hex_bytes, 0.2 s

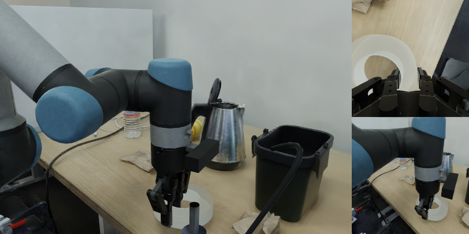R -9 367 518, 0 100 0, -49 0 -87, 27. Camera 416, 0 30 95, 100 0 0

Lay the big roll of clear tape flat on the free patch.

80480383E800800800FFD
